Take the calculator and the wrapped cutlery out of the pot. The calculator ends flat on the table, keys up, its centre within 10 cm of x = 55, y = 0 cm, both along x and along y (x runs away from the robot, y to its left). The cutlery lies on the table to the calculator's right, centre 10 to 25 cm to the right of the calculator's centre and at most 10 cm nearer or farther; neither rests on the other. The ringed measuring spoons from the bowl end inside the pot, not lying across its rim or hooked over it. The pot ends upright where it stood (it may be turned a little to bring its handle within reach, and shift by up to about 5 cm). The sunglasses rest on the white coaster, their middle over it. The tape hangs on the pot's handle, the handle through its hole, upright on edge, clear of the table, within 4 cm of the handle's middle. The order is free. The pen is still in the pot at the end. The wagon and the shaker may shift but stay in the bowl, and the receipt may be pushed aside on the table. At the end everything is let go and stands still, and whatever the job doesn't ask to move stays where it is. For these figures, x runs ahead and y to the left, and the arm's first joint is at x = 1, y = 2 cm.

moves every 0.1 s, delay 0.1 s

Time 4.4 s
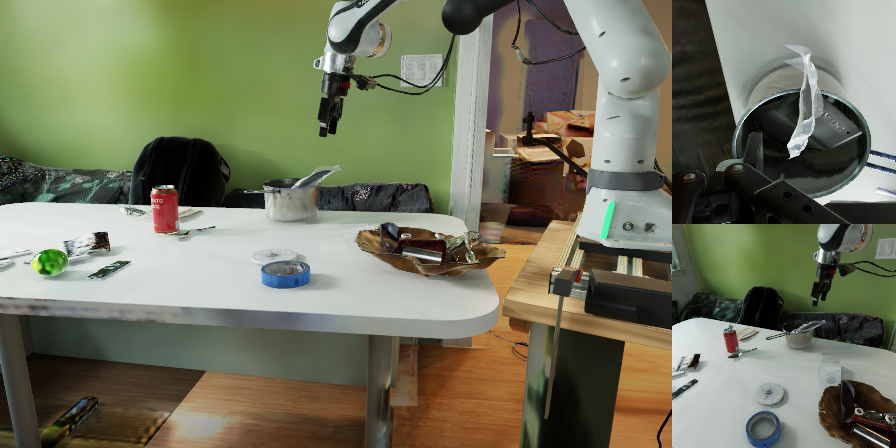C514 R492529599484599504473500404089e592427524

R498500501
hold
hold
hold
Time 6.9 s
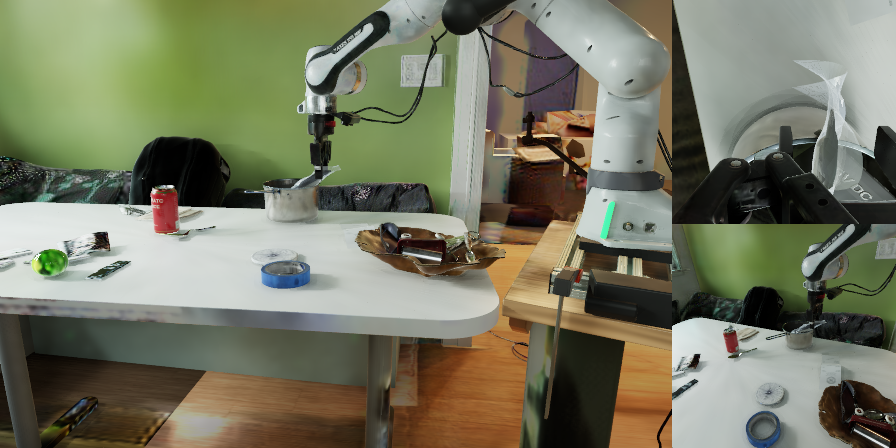C514 R489557600500600496476496403056e578449533

R498503506504502500500
R497501506504502500500
R497500506504502500500
R497500506504502500460
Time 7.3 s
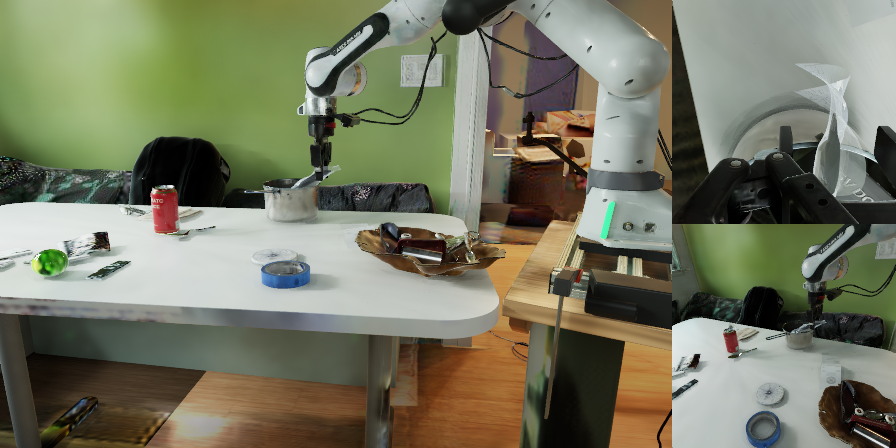C514 R489558600500600496476496403056e577449533

R497501506504502500460
R498501505503502500460
R498501503502502500460
R499501502501501500467
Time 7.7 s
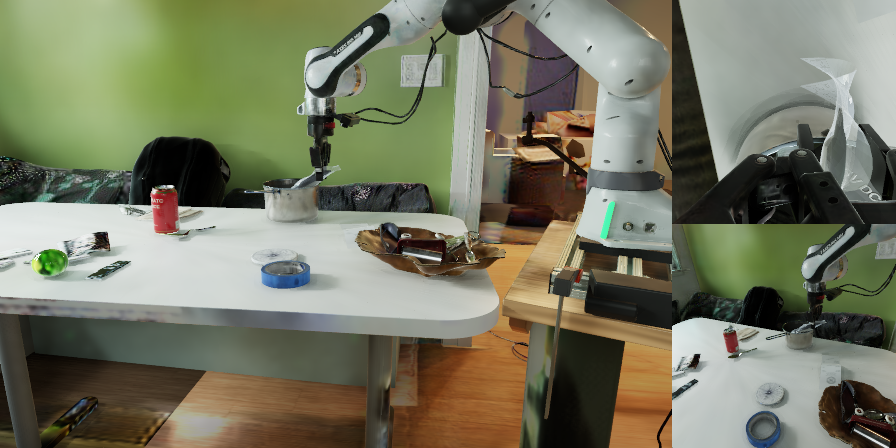C514 R488558601500600498474499403029e577449533

R499500501501500500477
R500500500500500500479
R500500500500500500479
R500500499500500500479
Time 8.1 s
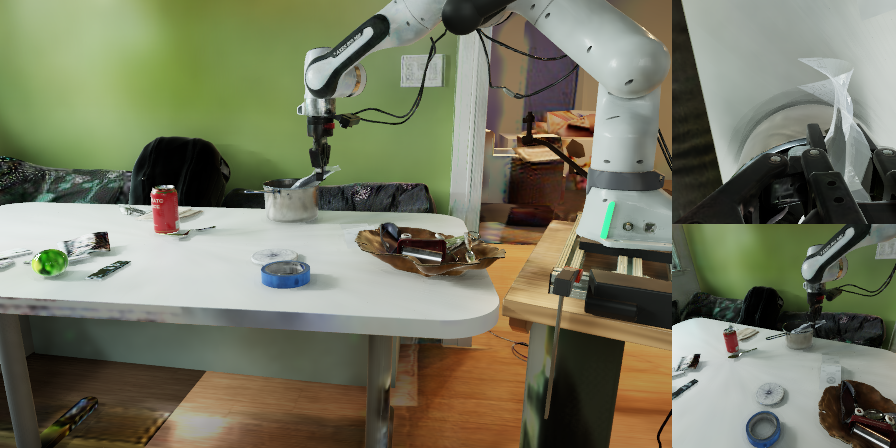C514 R488558602500600499474499404022e577450533

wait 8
R503494499500500502490
R505489499501499504490
R514478497501498508490
R524469493501497511490
R539465490501495515490
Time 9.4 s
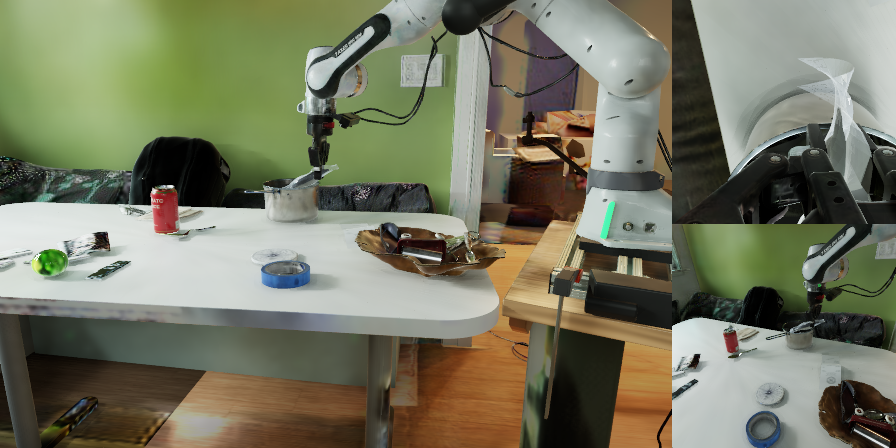C514 R487557604495600503474502404022e579447532

R551465487501494517490
R553472485500495515490
R559483484500495514490
R561491484500494513490
